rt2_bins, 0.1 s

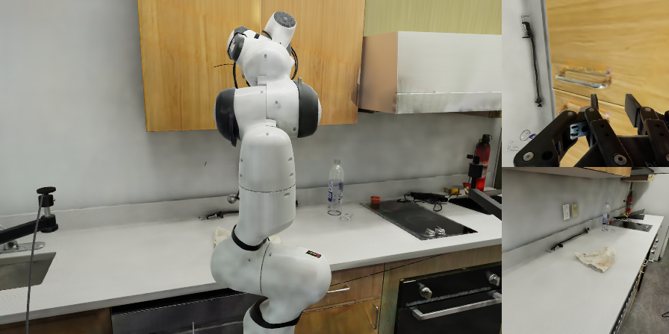R 695 -103 863, 83 9 -54, 54 6 84, 36. Camera -676 157 890, 96 -17 -24, -17 -98 0

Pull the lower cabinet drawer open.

0 126 128 128 128 128 128 151
